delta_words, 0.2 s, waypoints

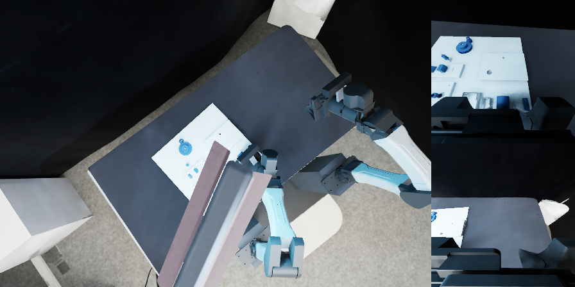R 371 843 266, -44 67 59, 80 0 60, 74. L 131 1042 69, -50 70 52, 72 0 69, 49. Camera 1075, 0 99 13, 100 0 0

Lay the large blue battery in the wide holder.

R right 0 L right 1 down 2 near 2 tipnear 1 open 1
